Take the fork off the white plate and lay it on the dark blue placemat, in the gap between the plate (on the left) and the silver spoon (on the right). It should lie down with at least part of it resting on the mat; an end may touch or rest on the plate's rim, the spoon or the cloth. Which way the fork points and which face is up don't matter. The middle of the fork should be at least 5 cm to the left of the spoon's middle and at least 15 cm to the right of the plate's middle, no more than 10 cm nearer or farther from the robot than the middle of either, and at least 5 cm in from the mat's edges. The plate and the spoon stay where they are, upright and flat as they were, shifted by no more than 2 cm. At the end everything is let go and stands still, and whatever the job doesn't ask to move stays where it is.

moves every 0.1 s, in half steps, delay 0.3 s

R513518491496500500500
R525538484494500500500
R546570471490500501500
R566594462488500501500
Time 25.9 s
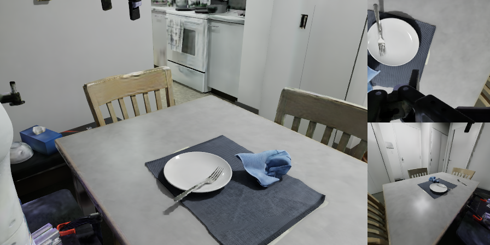C527 R465521415501598522425486564088e395466303

R581622453488498501500
R589642448490498501500
R589656448490496499500
R585664448488496499500
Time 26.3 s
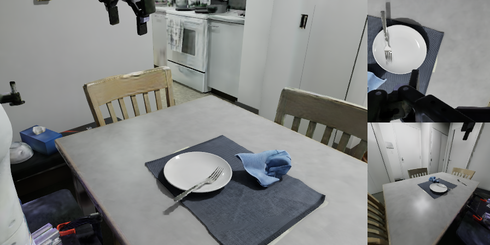C527 R470531412499599517425488566088e397464305

R577668453488496499500
R573668457488496499500
R568672460488496501500
R564674462488496501500
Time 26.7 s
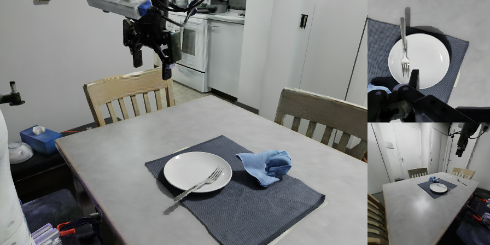C527 R482554404498599512426491566088e403461312

R554664468488496501500
R548654473488496501500
R539632481488496501500
R533614484488496501500
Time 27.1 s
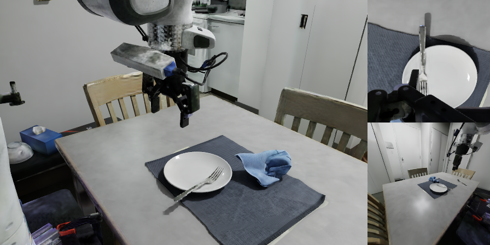C527 R492582398497600505426494567088e417457325

R527586490488496501500
R526564494488496501500
R524536500492498499500
R520516503
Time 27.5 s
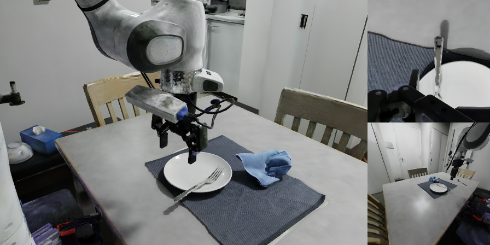C527 R494599395496600500426497567088e429456337

R516504503
R514496501
R512496501
R512496501
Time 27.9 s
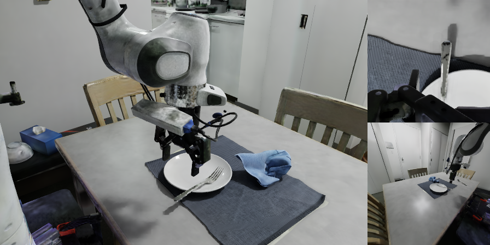C527 R496606394495600496424499565088e436458343

R510496499
R506498500
hold
hold
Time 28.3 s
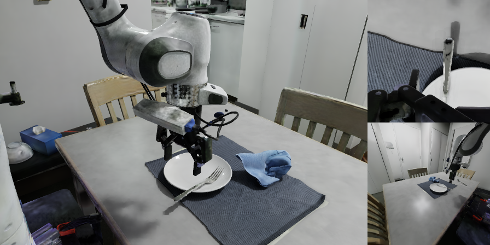C527 R497605394496600496425500566088e436458343

hold
hold
hold
hold
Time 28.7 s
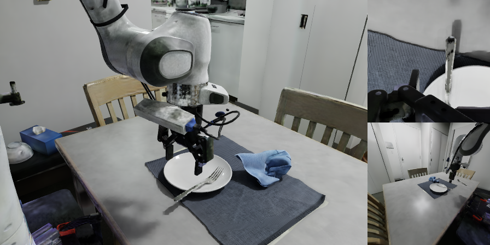C527 R498605394496600496425500566088e436458343

R500520498500500500460
R500540498500500500460
R498574498500500500460
R496600496498500502461
R496606494498500502470
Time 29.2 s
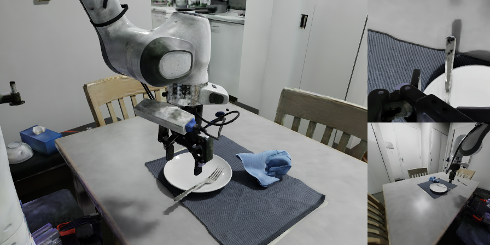C527 R498606395497600496425500566076e438459344

R496602494498500502480
R500578498498500502489
R502556500
R506530504
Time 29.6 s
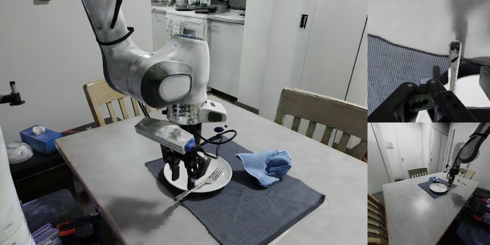C527 R497618394497600496425500566042e445462350

R506514504
R504504502
hold
R502500500500502500464
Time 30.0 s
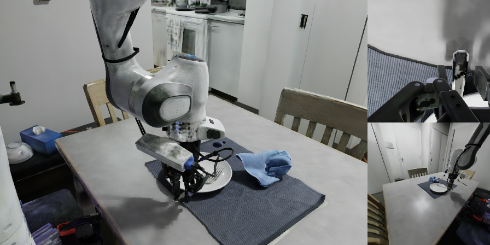C527 R497626394496600495425500566036e452466356

R502502498500502500464
R500502498500500500468
R500500498500500500477
R500502498500500500487
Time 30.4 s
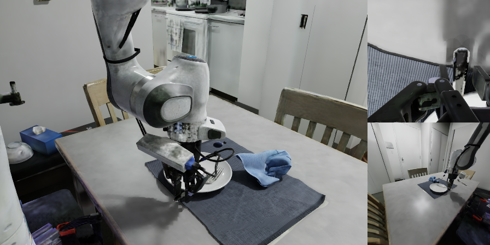C527 R498626394496600495425500566023e452466356

R500502498500500500487
R502488498500500500487
R502474496
R515452479502508498490
R526432464502514498490
R547428427502518498490
R559432394502520498490
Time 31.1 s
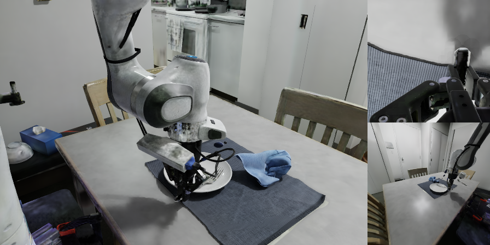C527 R498626394496600496426500567013e452465355

R560460380502520500490
R556488378502516500490
R540514401504516502490
R529532428504516500490
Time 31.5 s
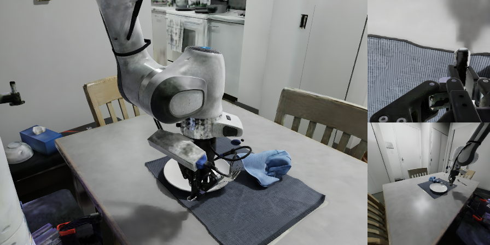C527 R510619383500600498434502575013e451463349

R517540459506512500490
R509544477504508500490
R503532492
R502518500
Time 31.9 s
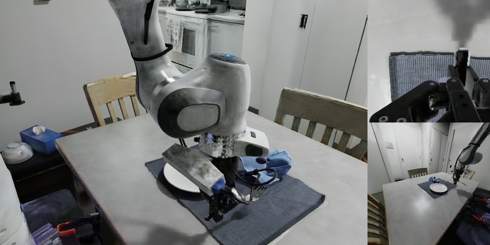C527 R517621369500600499442501581013e454464346

R502504506
R504498506
R504496506
R504496504
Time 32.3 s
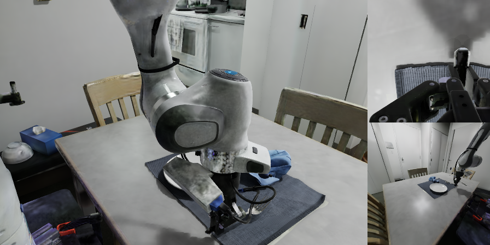C527 R517626367500600499444501583013e458466348

R502496504
hold
hold
hold
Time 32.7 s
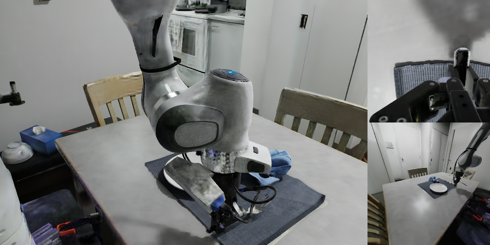C527 R517626368500600500444500583013e458466348

hold
hold
R500512498
R500526498
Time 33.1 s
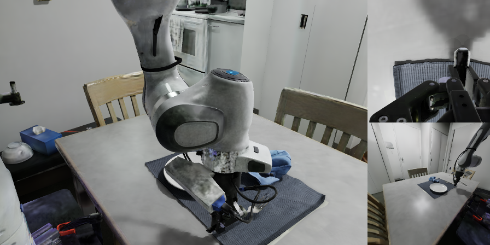C527 R517626368500600500443500582013e458466348

R500532498
R500536496
R500530498
R502520500
R504512502
R504508502
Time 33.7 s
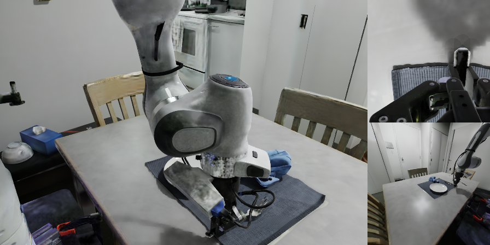C527 R517628367500600500443500582013e460467349

R504506500500500498521
R504506500500500498521
R502506500500500500521
R500506500500500500512
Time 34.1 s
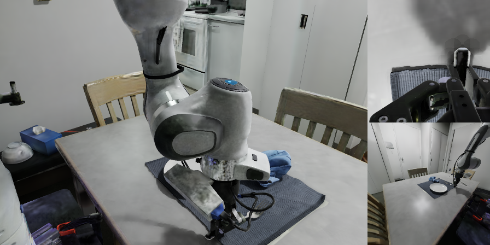C527 R517630368500600500443500582013e462468349

R500488500
R500468500
R500434500500500500511
R496402498500500500511
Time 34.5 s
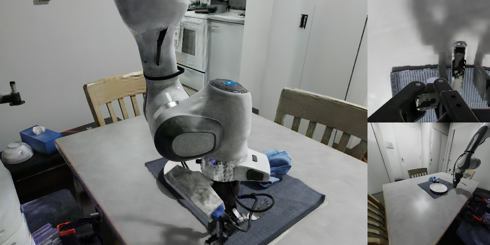C527 R517630368500600500443500582035e461468349

R490362497498500502529
R484334497498500504521
R476332498498502504540
R472342496498504502532
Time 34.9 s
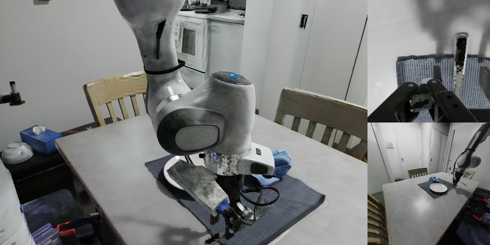C527 R520625368502600501442500582046e458466347

R467370492498504502524
R467398490498504502515
R467436488496504502506
R469464486496504502500
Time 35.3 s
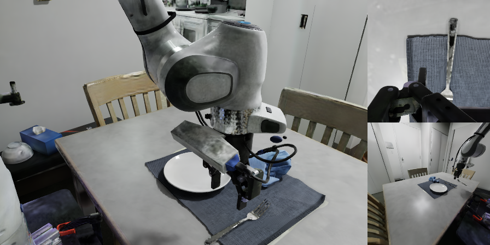C527 R521601369501600502441500581083e440458338

R471484486494504504500
R473492486494504504500
R475492488494504504500
R477492487494504502500
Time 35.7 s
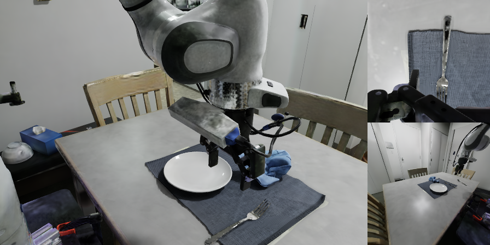C527 R520594369502600502441499581088e433457333

R479490491
R484490495
R490492499
R496494500
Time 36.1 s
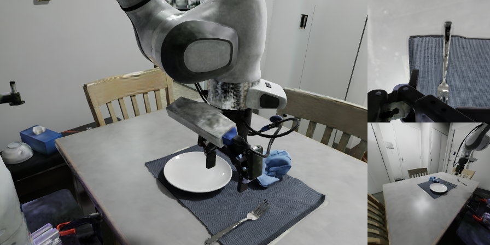C527 R519594368500600500442500581088e432456333

hold
hold
R502504500
R502504500
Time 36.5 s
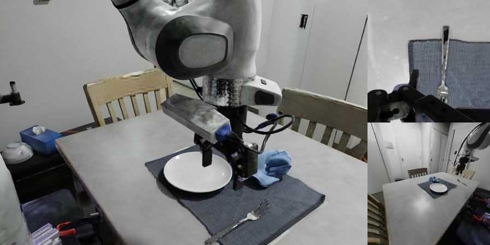C527 R517592368501600500443500582088e430456331

R502504500
R504504500
R504504500
R504504500
R504504500
R504504500
R504504500
R504502502
R504502502
R504500502
R506500502
R506498502
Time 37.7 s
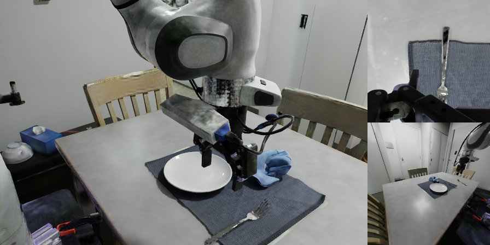C527 R517593367500600500443500582088e430456331

R506498502
R504500502
hold
hold
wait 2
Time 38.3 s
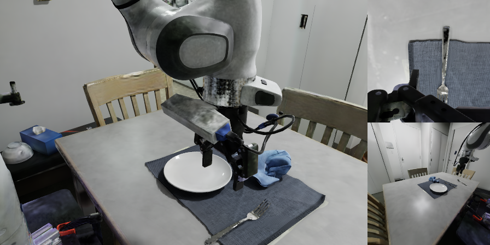C527 R517593367500600500443501582088e430456331

hold
hold
hold
hold
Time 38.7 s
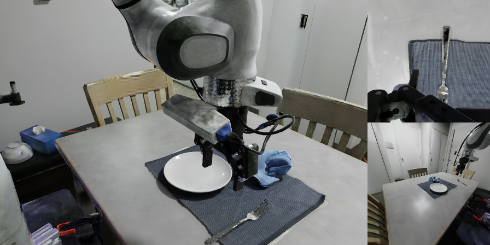C527 R517593367500600500443501582088e430456332

hold
hold
hold
hold
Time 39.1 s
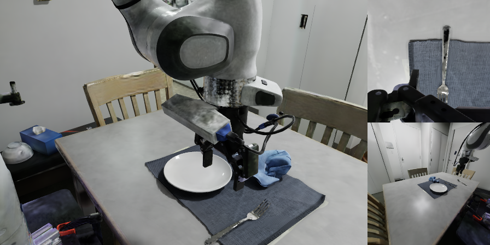C527 R517593368500600500443501582088e430456332

hold
hold
hold
hold
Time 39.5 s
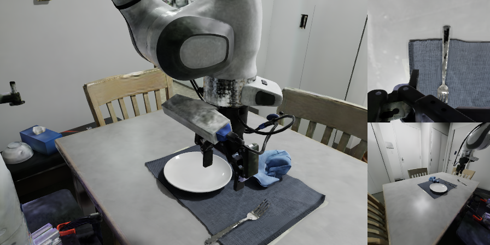C527 R517593368501600500443501582088e430456332

done
